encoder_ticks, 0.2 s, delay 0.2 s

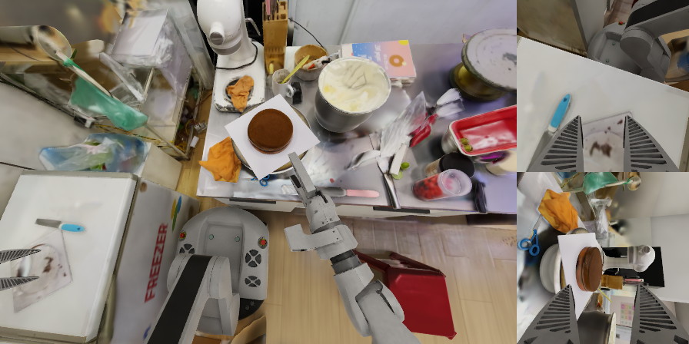R joints -122 -43 42 -116 -45 30 -14, 387 -357 227, 88 41 -24, 22 11 97, 108. L joints 158 29 -74 -139 -7 0 -62, 56 444 149, 8 -22 -97, -94 -34 0, 72. Camera 221 -314 731, 28 11 -95, 7 -99 -9
659,1557,2530,725,1539,2394,1886,108,3841,2372,1201,470,1968,2048,1346,72

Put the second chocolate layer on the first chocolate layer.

done
